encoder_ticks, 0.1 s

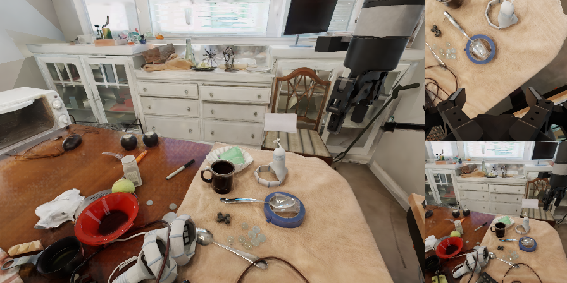R joints -199 -106 116 -99 -89 7, 390 11 279, -1 2 -100, -44 -90 -1, 85. Camera 437 448 451, 45 -73 -52, -85 -52 -1
-216,842,3365,923,1033,2126,85

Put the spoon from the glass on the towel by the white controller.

-154,1017,3355,755,1028,1950,85
